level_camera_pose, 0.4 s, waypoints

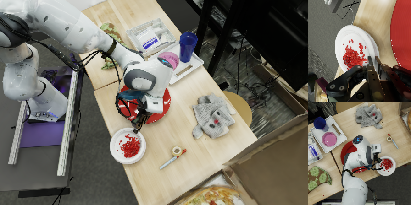R -83 870 305, -35 81 -46, 49 58 64, 11. Camera 915, -1 89 45, 100 1 0
R479717326465581454549558564011

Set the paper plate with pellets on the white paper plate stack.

R480718326464581453549559564000
